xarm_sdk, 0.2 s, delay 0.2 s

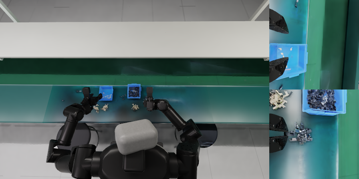R 464 -100 63, 38 0 -93, 0 -100 0, 9. L 513 339 136, 71 -5 -70, 1 -100 7, 60. Camera 33 -15 1297, 41 2 -91, 1 -100 -2
right.set_servo_cartesian([464.0, -99.9, 62.9, 179.9, -22.3, 0.0])
right.set_gripper_position(80)
left.set_servo_cartesian([512.8, 338.7, 135.8, 174.3, -45.1, 4.3])
left.set_gripper_position(548)

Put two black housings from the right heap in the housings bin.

right.set_servo_cartesian([475.4, -57.5, 75.0, 179.9, -23.2, -0.1])
right.set_gripper_position(0)
left.set_servo_cartesian([512.8, 338.9, 135.8, 174.3, -45.1, 4.3])
left.set_gripper_position(554)
